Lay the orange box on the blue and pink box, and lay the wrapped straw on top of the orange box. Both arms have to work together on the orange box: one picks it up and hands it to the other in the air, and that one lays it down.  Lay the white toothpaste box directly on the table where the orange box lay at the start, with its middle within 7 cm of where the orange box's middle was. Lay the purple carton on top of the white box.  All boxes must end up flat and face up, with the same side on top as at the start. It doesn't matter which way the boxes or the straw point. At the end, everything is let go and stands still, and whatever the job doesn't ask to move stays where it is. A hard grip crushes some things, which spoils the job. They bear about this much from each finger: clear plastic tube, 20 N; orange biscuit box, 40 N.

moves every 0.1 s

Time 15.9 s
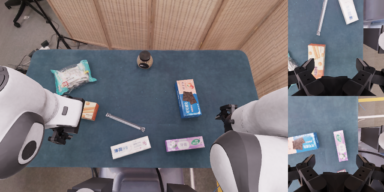C570 R564633265502600502492502400085e552552146 L438636274497600500491500400085e428552156

L498500502500498500490
L497501505500495500490
L487509516500483500492
L479517527500472499500
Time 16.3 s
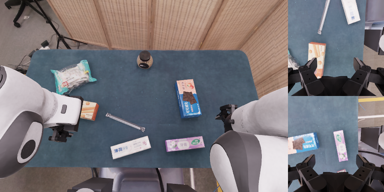C570 R564633265502600502492502400085e552552146 L436636275498600501499501400075e429551157

L467536539500458499500
L460552546499448499500
L456567546498442498500
L455576543497439497500
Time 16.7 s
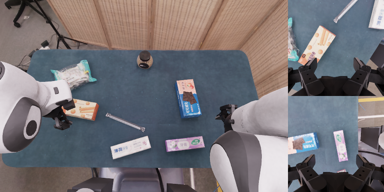C570 R564633265502600502492502400085e552552146 L425646285498600503541504409075e433547169

L455580536497438497500
L456580531498437497500
L460579524498443498500
L465579518498449498500
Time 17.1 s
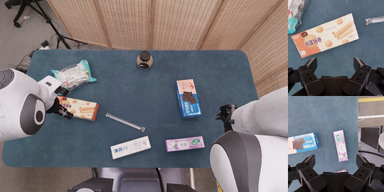C570 R564633265502600502492502400085e552552146 L410668293499600501587502450075e432543193

L476572513498463498500
L486566510498475499500
L494549508499486499500
L498534507499492499500
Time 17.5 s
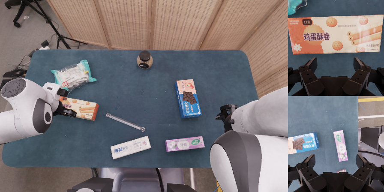C570 R564633265502600502492502400085e552552146 L404689294500600500598500479075e426546213

L499519506500496500500
L499509506
L499504505
L500503504
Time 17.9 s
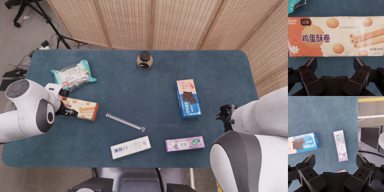C570 R564633265502600502492502400085e552552146 L404691295500600500598500481075e425547216

L500504503
L500504502
L500504502
L500504501
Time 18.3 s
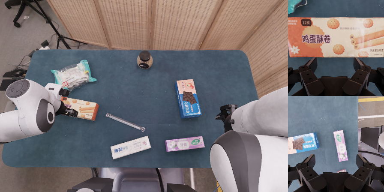C570 R564633265502600502492502400085e552552146 L404692296500600500598500482075e425547217

L500503501
hold
hold
hold
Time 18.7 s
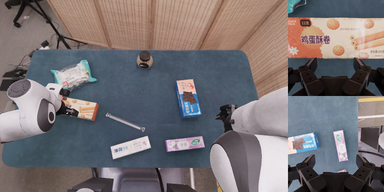C570 R564633265502600502492502400085e552552146 L404693296500600500598500482075e424547218

hold
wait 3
L501502500
L502504501
L504507502
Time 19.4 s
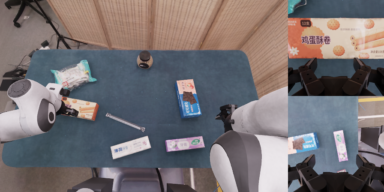C570 R564633265502600502492502400085e552552146 L404693296500600500598500482075e424547218

L503507502
L503508502
L501509501
L501509501
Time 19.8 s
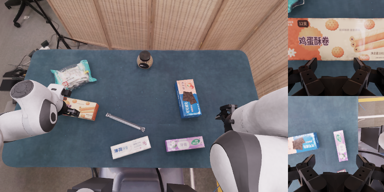C570 R564633265502600502492502400085e552552146 L405695296500600500598500482075e424548220

L501510501
L500510501
L500510501
L500510502
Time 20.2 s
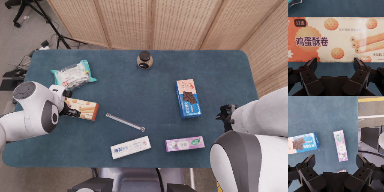C570 R564633265502600502492502400085e552552146 L405697296500600500598500482075e423549222

L500510502
L500511502
L500513502
L500500500
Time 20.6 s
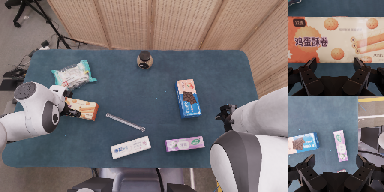C570 R564633265502600502492502400085e552552146 L405698296500600500598500482075e423549222

hold
L500499499
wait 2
L500506500
L501513501499501500500
L501516501
L500518501
L500518498
L499518495
L498517489
L497517484
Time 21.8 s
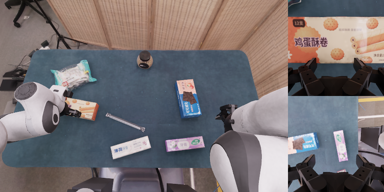C570 R564633265502600502492502400085e552552146 L405698296500600500598500482075e423549223

L496518478
L495518472
L494519466
L493520461497501499500
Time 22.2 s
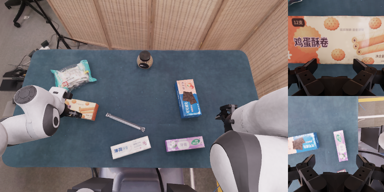C570 R564633265502600502492502400085e552552146 L404699295499600503598501482075e423549222

L493522458496501499500
L494522458496501499500
L495521462497502499500
L496518469498502499500
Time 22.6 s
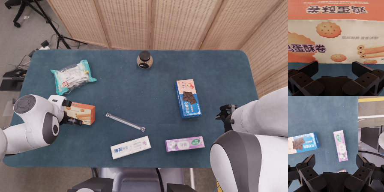C570 R564633265502600502492502400085e552552146 L403703287500600501599500483075e422549223

L496513476
L496509480
L496504485
L496501487
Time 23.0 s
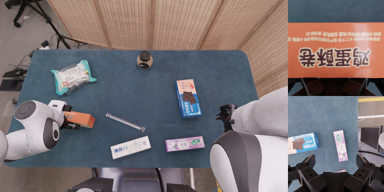C570 R564633265502600502492502400085e552552146 L403706282500600499599500483075e421550223

L496491488
L495482488
L496460489
L496440489
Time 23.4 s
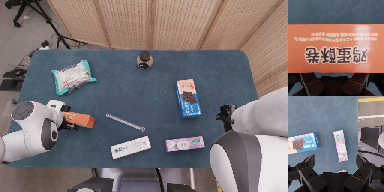C570 R564633265502600502492502400085e552552146 L402704281500600499599500483075e421549221

L498430489
L500427489501503500500
L502445489501511499510
L504464490500519499510
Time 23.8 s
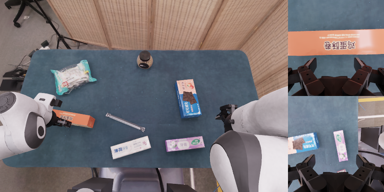C570 R564633265502600502492502400085e552552146 L400684282498600500598502479081e428544201

L506481494499536498508
L508491499498550498500
L509494506498563498500
L509493511497571498500
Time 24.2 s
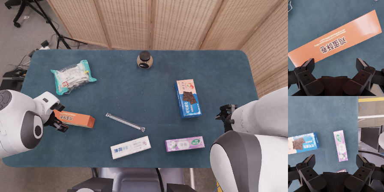C570 R564633265502600502492502400085e552552146 L401681284498600501576502435085e429543197

L508492515497575498500
L507492517497576499500
L505494516497568499500
L505496514497561499500
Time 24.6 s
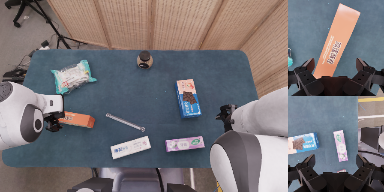C570 R564633265502600502492502400085e552552146 L403678289498600502522502402085e428543198

L504498508497544499500
L503499504497530498500
L502500500497517498500
L502500498497510498500
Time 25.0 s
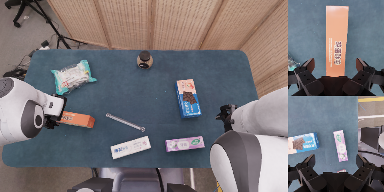C570 R564633265502600502492502400085e552552146 L403677292498600502486502401085e427543200

L502500497497506498500
L503500497497504498500
L503500497497504498500
L502500498498503498500
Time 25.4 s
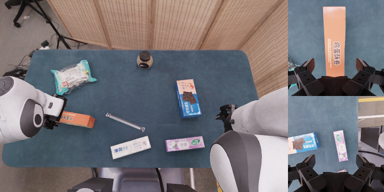C570 R564633265502600502492502400085e552552146 L403677291499600500482500402085e427544200

hold
hold
hold
L502500500
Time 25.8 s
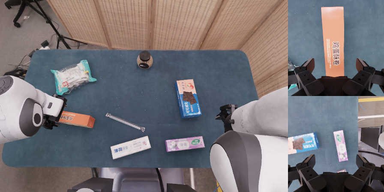C570 R564633265502600502492502400085e552552146 L403677291499600499480499402085e427544201

L502500501
hold
hold
hold
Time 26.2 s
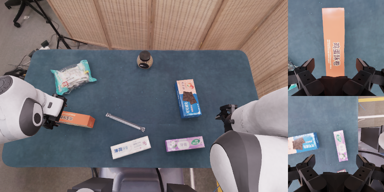C570 R564633265502600502492502400085e552552146 L404677291500600499481499402085e427544201

hold
L500503500
L500506500
L500519501500499501500
L500531502
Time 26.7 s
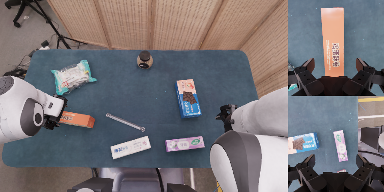C570 R564633265502600502492502400085e552552146 L404679291500600498481499402085e427544203

L500543504
L500551504501498501500
L500544503
L500535502
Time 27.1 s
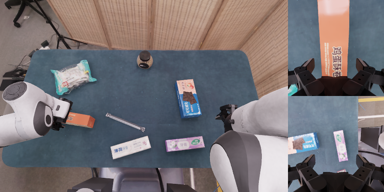C570 R564633265502600502492502400085e552552146 L404692291500600497483497402085e426546214

L500520503502500500460
L500508504503500500460
L500501505503500501461
L500499505503500501470
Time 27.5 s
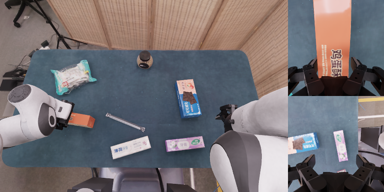C570 R564633265502600502492502400085e552552146 L404696291500600497483497401060e425547218

L500499505503500501479
L500499504503500501488
L501500501502500501495
hold
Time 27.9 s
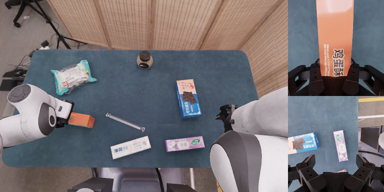C570 R564633265502600502492502400085e552552146 L403695292500600499483499401044e425547218

hold
hold
R491500503501501505500 L501501498
R482500507502501510500 L501500498
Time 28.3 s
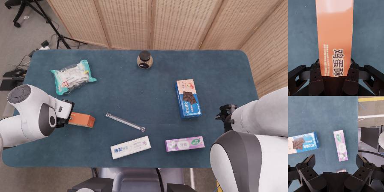C570 R564633266500600502491502400085e553552146 L403695292500600500483500401043e425547218

R461500515505503522500 L501489498
R444500522507503532500 L501479498
R429503527509504541500 L501452498
R422507530509504545500 L501428497
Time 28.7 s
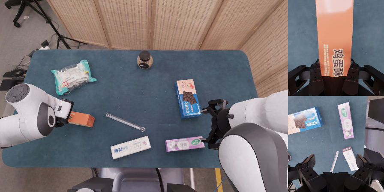C570 R547631272469594511485506401085e558551148 L404691293500600500482500402043e426546214

R419518530509505547500 L507409498
R418528530509505547500 L512399500500500500500
R419540530509505546500 L533414504500503500500
R420548529509506545500 L552433508499505501500
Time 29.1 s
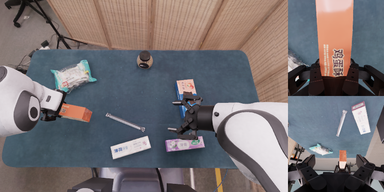C570 R521636281427565522477507403085e568548159 L409666296501600502480502402043e428543195

R422554531509506545500 L574460513498507501500
R422556535510507545500e461486636 L587480518497508501500
R425558538510507543500e428498650 L591492521496508501500
R429560543511508541500e401518660 L590497523496507500500
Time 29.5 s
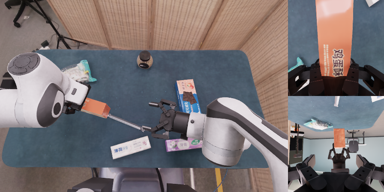C570 R499645284407524529471500404085e565545185 L435659301499600503469503405043e431543193

R447559543510508531500e404529642 L574498521496505500500
R462560537508506519500e414538619 L558498520496503500500
R480552526505503508500 L534497514496501500500
R491533518503501502500 L516495510496499500500
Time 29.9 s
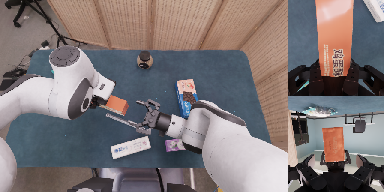C570 R487658291406502535465498406085e545550215 L453660306499600503463503407043e434543199

R498513513 L504494505496498500500
R500500510 L500493502497498500500
R500495506503501501500 L499493500497498500500
R500496504 L499493499497498500500
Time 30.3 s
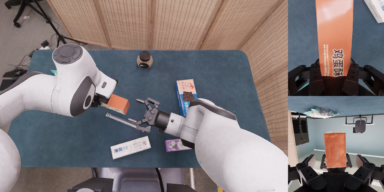C570 R487661294406501535465499406085e541553220 L454661307499600502463502407043e434544201

L499493499497498500500
L499493499497498500500
R499502499 L499494500498498500500
R500502499 L499496500
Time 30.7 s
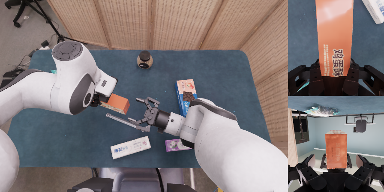C570 R487661295406500535465500406085e541553219 L454659307499600501464500407043e434544201

R500503499 L499498500
R501503499
R501502499
hold
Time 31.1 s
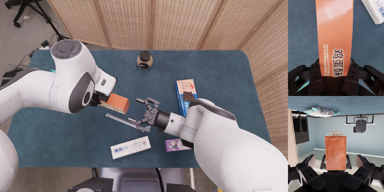C570 R487661295406500535465500406085e541553220 L454659307499600500465500406043e434544201

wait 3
R497499501
R495499502
R482500506
R471500510
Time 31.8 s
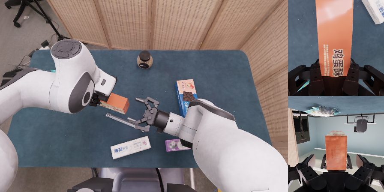C570 R485661295407499536464500407085e540554220 L454659307499600500465500406043e434544201

R461501514
R456503516
R464505514498498498500
R475505512498499498500
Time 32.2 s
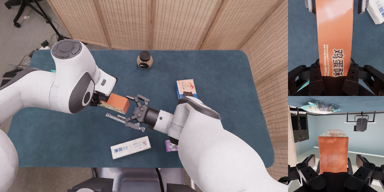C570 R474660298406498535465502407085e536555220 L454659307499600500465500406043e434544202

R487505509497499498460
R495504508497500499460
R497504506497500499462
R497503506497500499471
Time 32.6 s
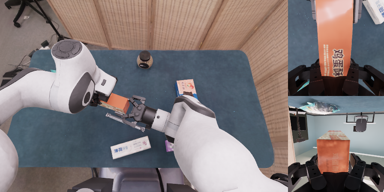C570 R473661299406498535465502406062e534556221 L454659307499600500465500406043e434544202

R497503505497500499482
R497502505497500499491
R496502503
R497501503
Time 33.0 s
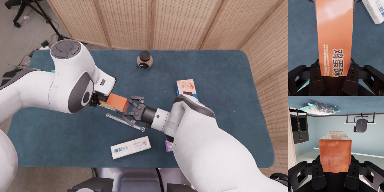C570 R473661300406499535465501406043e534556221 L453659307499600499465499406043e434544202

R498501502 L502499500
R499501502 L503499500
R499501502 L504499500
R499501502 L504499500
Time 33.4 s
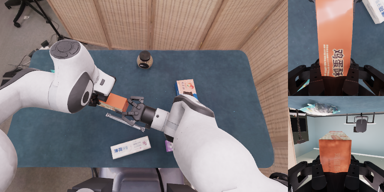C570 R472661300406500535465501406043e534556221 L453659307499600499466499406043e434544202

R499501502 L504498500500501500540
R499501502 L504498500500501500540
R500500502 L504498500500501500540
R501498501 L501499500500500500531
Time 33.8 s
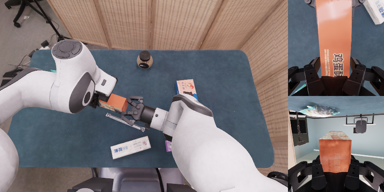C570 R471662300406501535465499406043e534556221 L454659307499600500465499406066e434544202

R502497500 L499494500500500500523
R503497500 L498489500500499500515
R506497499500500501500 L498472500500499500506
R509497499498500502500 L497457498
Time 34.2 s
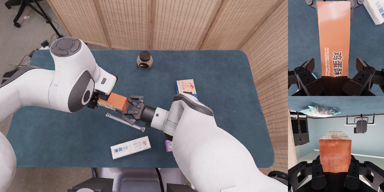C570 R472662301407501536464499407043e534556221 L455657308500600500465500406085e434544201

R526497500491500505500 L497455497
R544497501484501508500 L497459497
R569496503475502512500 L500476490498498501500
R588496504469503515500 L503491484497495503500
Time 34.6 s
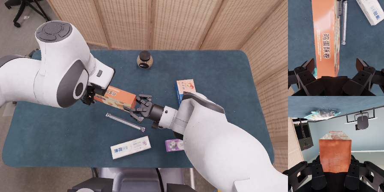C570 R485662303407501537463480409043e539556223 L455644307499600501465501406085e433543195

R598496504464503517500 L514512465496488508500
R600496504462503517500 L523526448496482513500
R598497503462503518500e536504513 L532545428497477520500
R594497504462502518500e535507515 L535558414498473524500
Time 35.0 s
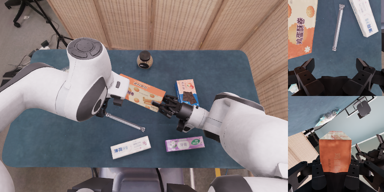C570 R516662306410502543465441427043e549556227 L465651294489599495483493402085e436543192

R592499506462501518500 L535566408500471527500
R592501508461501518500 L532570408502471528500
R591510509461500518500 L527571418504473527500
R591519509461500518500 L525572428504475525500
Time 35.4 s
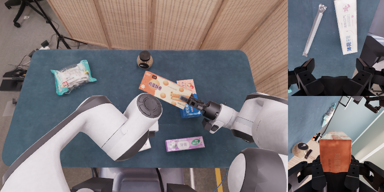C570 R546662310412503547475412458043e560560233 L478671266466594490514494401085e441544193

R588532508462499517500 L517566451503481519500
R586542507463499516500e538553547 L511560469502487513500
R570544506469498513500e535552542 L504544488501492507500
R554541505475497511500 L501530499500495503500
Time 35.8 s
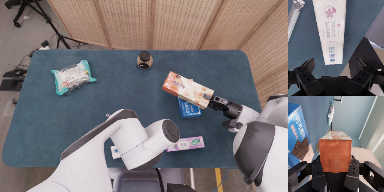C570 R573672312413507550488401493043e570571243 L482687253456589486527499404085e446545205

R529529503485496508500 L500517505
R510519502492495506500 L500508508
R498508501496494503500 L498504509
R494501500498495502500 L497503509
